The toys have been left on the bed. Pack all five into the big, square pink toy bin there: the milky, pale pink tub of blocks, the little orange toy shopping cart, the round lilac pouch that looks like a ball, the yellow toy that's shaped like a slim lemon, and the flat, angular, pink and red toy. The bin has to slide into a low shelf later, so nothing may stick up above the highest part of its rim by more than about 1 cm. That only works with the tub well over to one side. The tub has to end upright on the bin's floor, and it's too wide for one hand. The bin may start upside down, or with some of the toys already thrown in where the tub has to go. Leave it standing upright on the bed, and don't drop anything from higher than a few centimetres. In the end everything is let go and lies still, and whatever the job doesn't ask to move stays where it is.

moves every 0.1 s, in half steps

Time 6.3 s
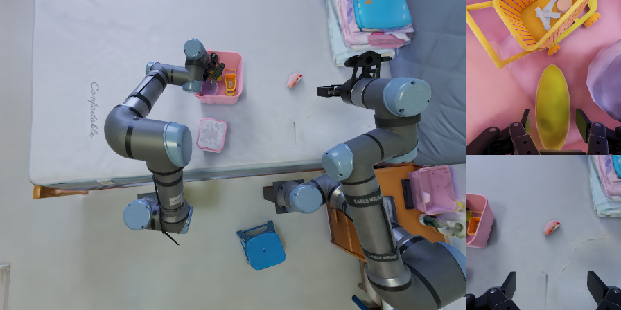C582 R593676330499588547600498507088 L487771396517596523444529422061

L506536505
L505528504
L503520502
L502514501500500500460
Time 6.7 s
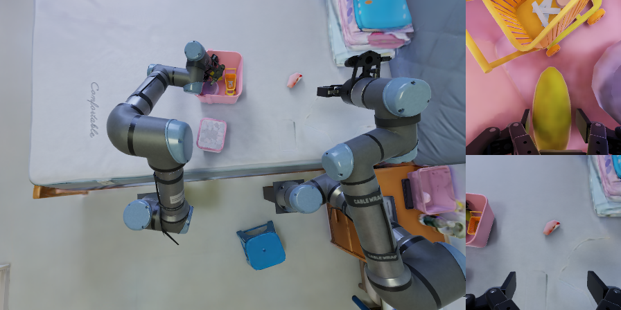C582 R593676330499588547600498507088 L487775396518596523444529422061

L502508501500500500460
L502504501500500500460
hold
L500500500500500500460
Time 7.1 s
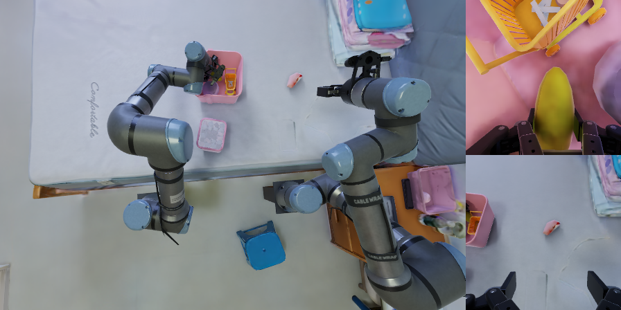C582 R593676330499588547600498507088 L488775397518596523444529422047

L500500500500500500460
L500500500500500500460
L500500500500500500460
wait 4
L500488500
L500476500
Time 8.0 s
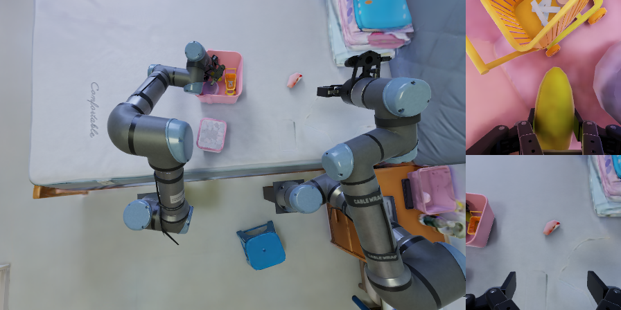C582 R593676330499588547600498507088 L488775397518596523444529422047

L500430500
L500382500
L500342500
L500318500
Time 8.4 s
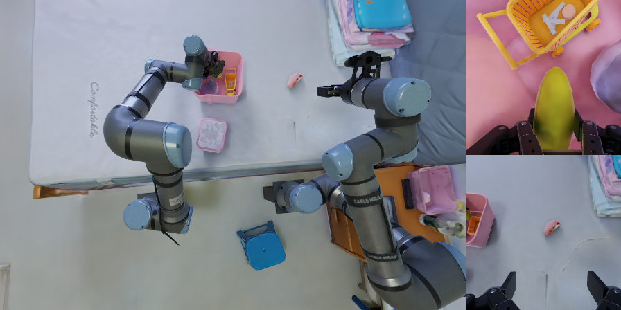C582 R593676330499588547600498507088 L488764397518596523444529422047

L500352500
L500346500
L500342500
L500326500
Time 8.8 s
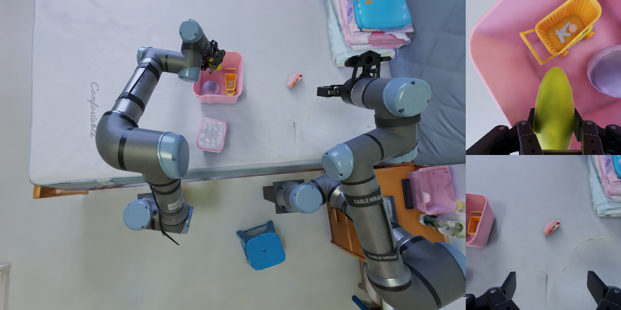C582 R593676330499588547600498507088 L488746397518596523444529422047

L500358500
L500350497
L500342497
L500326497
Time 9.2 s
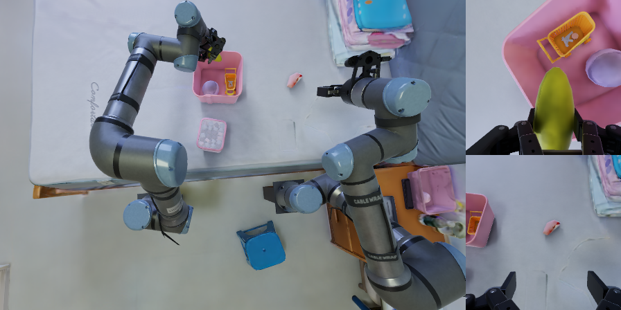C582 R593676330499588547600498507088 L488728397518596523444529422047

L500358497
L500398497
L500438497
L498466499
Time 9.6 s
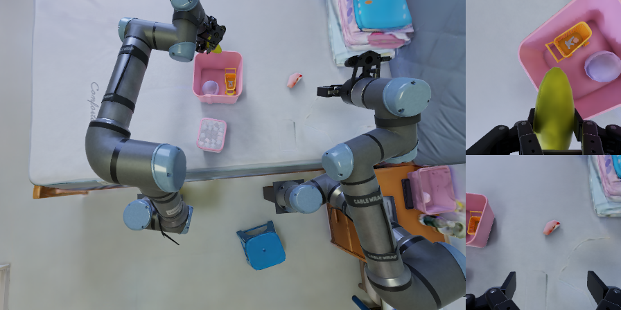C582 R593676330499588547600498507088 L488714397518596523444529422047

L500482500
L500496500
L500504500
L500510500
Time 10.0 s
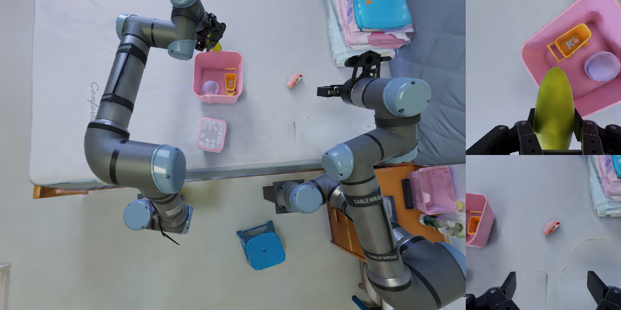C582 R593676330499588547600498507088 L488711397518596523444529422047

L500512500
L500512500
L500510500
L500506500
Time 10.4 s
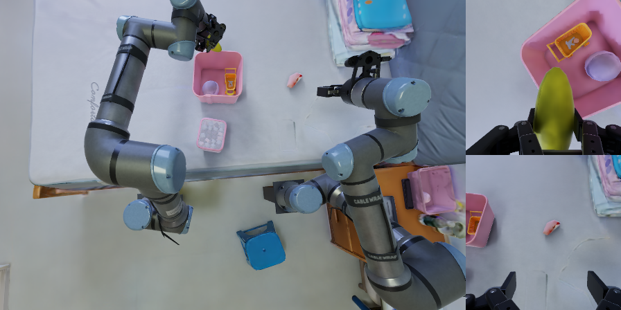C582 R593676330499588547600498507088 L488712397518596523444529423047

hold
hold
hold
hold
hold
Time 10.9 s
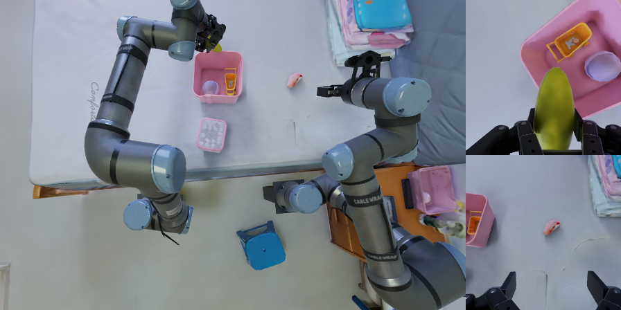C582 R593676330499588547600498507088 L488713397518596523444529422047

hold
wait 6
L486512502
L451542505500496500490
L401586504500490500490
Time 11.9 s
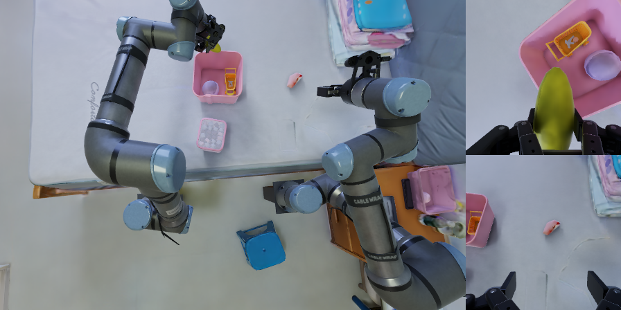C582 R593676330499588547600498507088 L486715397518596523444529422047

L344634495500484500490
L295672476500478500490
L329642475500482500490
L313656453500480500490
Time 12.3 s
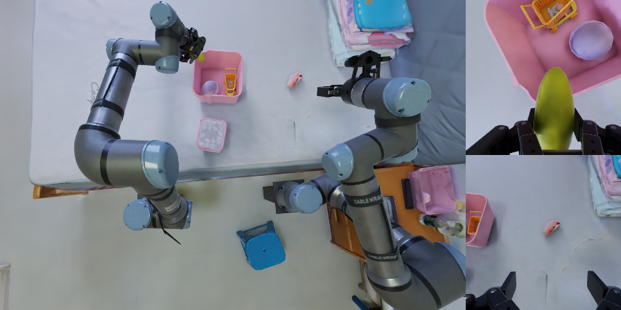C582 R593676330499588547600498507088 L465732396516596524450529418047

L311660430500478500490
L350626438500484500490
L350628423500482500490
L368614419500484500490
